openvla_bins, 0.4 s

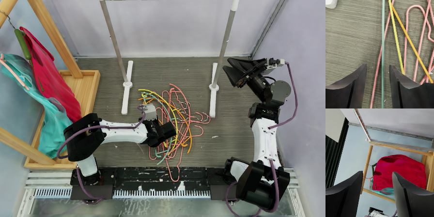R 236 -157 701, -56 -80 22, -4 29 96, 48. L -68 90 965, -20 -37 91, 97 -19 14, 36. Camera 941, -1 -49 -87

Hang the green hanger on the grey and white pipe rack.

128 128 128 128 128 128 141 128 131 135 128 128 128 105
